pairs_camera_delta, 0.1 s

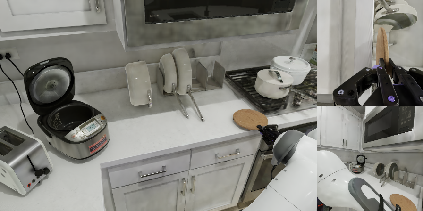R 534 120 1180, -58 -43 69, -5 -83 -55, 8. Camera 810, 0 -81 -58

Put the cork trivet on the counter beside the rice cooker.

position x=-10 y=-4 z=-12 rotation rx=-0.7 ry=-1.1 rz=+0.8 grip=-8
